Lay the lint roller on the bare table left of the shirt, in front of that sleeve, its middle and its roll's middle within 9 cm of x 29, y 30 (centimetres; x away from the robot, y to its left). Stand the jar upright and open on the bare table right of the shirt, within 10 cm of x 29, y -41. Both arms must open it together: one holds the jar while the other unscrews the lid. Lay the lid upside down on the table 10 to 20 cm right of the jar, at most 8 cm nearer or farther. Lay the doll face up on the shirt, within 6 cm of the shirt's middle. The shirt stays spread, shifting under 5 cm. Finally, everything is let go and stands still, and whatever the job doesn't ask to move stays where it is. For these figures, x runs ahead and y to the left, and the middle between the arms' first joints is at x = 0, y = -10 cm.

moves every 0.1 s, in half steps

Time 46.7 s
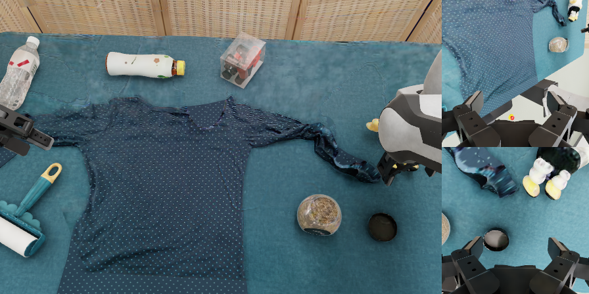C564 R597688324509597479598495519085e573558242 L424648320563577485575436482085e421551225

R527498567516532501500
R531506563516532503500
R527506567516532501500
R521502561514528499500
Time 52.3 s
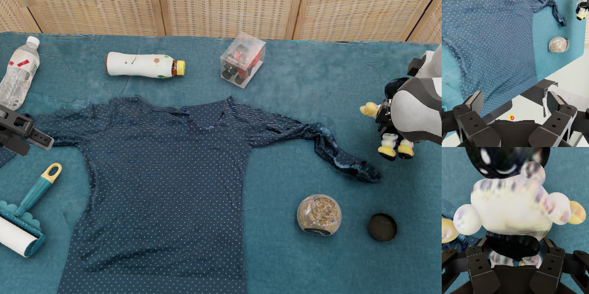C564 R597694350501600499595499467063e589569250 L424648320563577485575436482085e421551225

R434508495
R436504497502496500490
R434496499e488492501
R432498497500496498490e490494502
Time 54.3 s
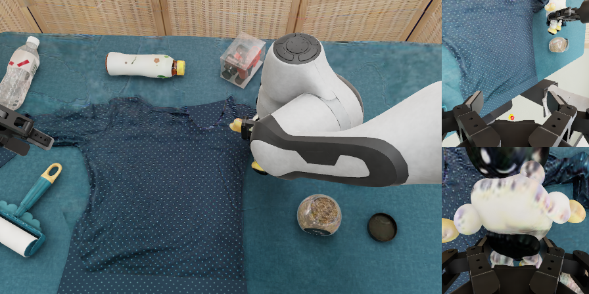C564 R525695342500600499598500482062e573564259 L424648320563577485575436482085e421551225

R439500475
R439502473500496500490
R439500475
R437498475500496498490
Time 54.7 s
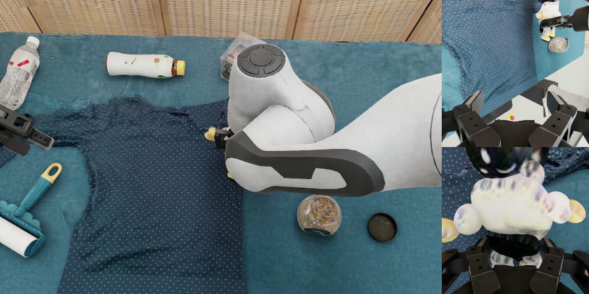C564 R512695336500600499599500485062e569563260 L424648320563577485575436482085e421551225

R439500473
R439500473500496498490
R439500475
R439500475500498500490
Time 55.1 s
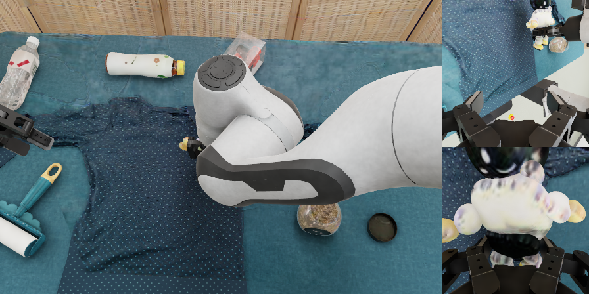C564 R498695331500600499599499487062e564563263 L424648320563577485575436482085e421551225

R437500473500496500490e485504515
R437500475e485506517
R439502475502496500490
R439502477
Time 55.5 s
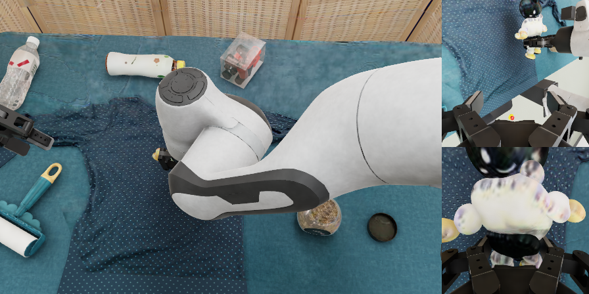C564 R485694325500600499600500490062e560563266 L424648320563577485575436482085e421551225

R439502475500496500490
R439500479
R439506477500496498490
R437512477
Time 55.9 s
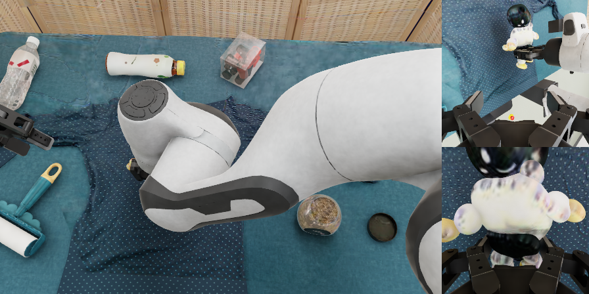C564 R473695320500600499600500493061e555564269 L424648320563577485575436482085e421551225

R439514477500496498490e482524539
R461536488e496540552
R480562497
R488572497
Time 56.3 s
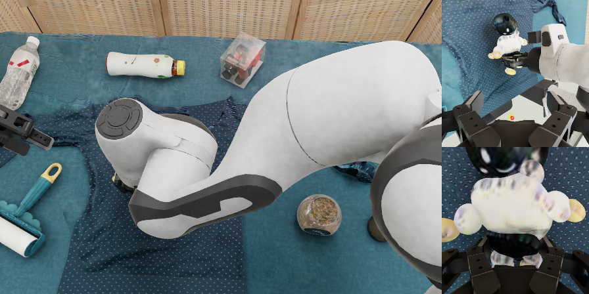C564 R464704316501600498600499495061e552572279 L424648320563577485575436482085e421551225

R486548499e506546548
R494530504e524544539
R502522508
R504518502
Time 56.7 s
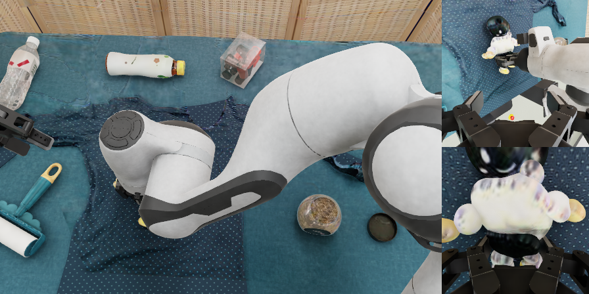C564 R463710316500600498600500494061e554580287 L424648320563577485575436482085e421551225

R500504498502498500524e519522515
R500506498502498500524e529530519
R502504500500500500524
R504502504500500500517
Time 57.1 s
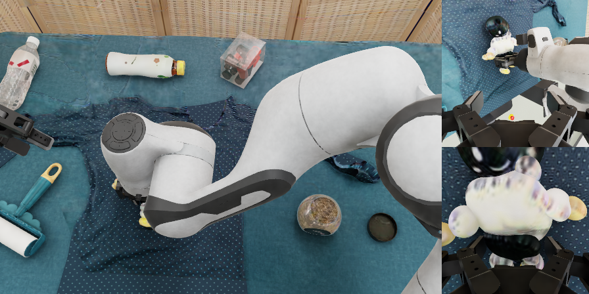C564 R463711316500600499600500495081e558583289 L424648320563577485575436482085e421551225

R498468500502500498509
R500440498
R504406500e538470464
R506396498e548474462
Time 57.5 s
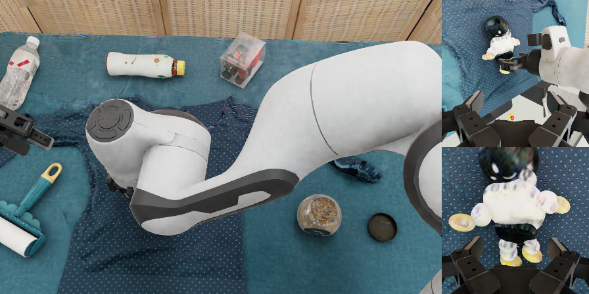C564 R462697316501600500600499495085e560578283 L424648320563577485575436482085e421551225

R506392500
R506394496
R504436498
R504480500
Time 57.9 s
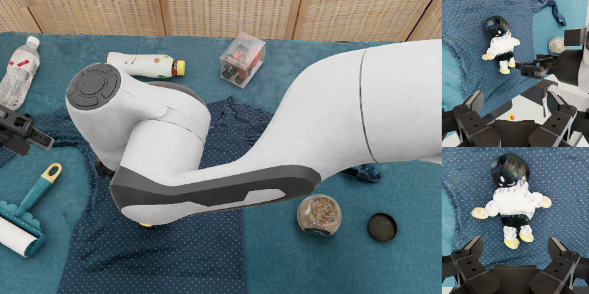C564 R463680316501600500600499495085e566573277 L424648320563577485575436482085e421551225

R504510500
R500504500
hold
hold
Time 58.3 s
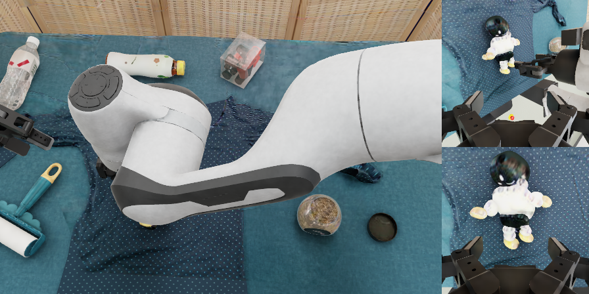C564 R463681316501600499600499495085e566574277 L424648320563577485575436482085e421551225

hold
hold
hold
hold
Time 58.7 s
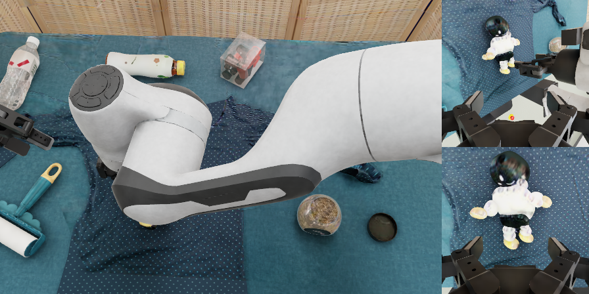C564 R463681316501600500600499495085e566574277 L424648320563577485575436482085e421551225

hold
hold
hold
hold
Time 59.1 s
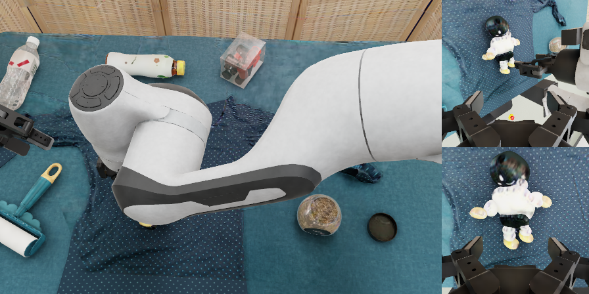C564 R463681316501600500600499495085e566574277 L424648320563577485575436482085e421551225

hold
hold
hold
hold
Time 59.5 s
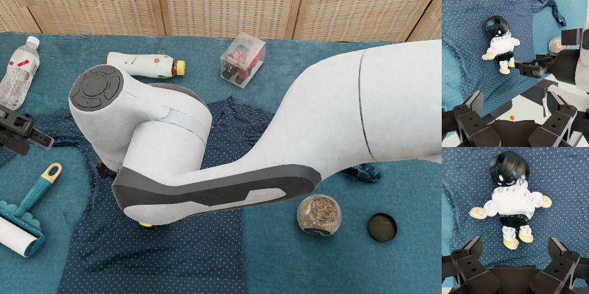C564 R463681316501600500600499495085e566574277 L424648320563577485575436482085e421551225

done
